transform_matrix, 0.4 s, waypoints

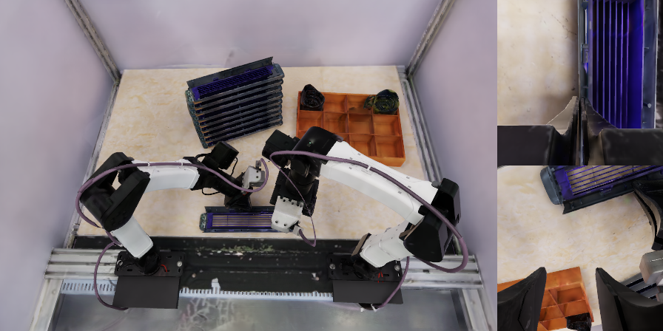R 154 -105 184, -9 13 -99, 28 95 10, 50. L 173 19 30, -19 -74 -65, -96 0 28, 4. Camera -184 -40 956, 48 6 -88, 3 -100 -6
right matrix: -0.954 0.284 -0.094 0.154 0.272 0.954 0.127 -0.105 0.125 0.096 -0.987 0.184; gripper: 0.050
left matrix: 0.209 -0.959 -0.191 0.173 -0.675 0.000 -0.737 0.019 0.707 0.284 -0.648 0.030; gripper: 0.004

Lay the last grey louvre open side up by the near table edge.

right matrix: -0.954 0.284 -0.092 0.154 0.272 0.954 0.127 -0.105 0.124 0.096 -0.988 0.184
left matrix: 0.197 -0.966 -0.165 0.176 -0.680 -0.013 -0.733 0.020 0.706 0.257 -0.660 0.022; gripper: 0.000
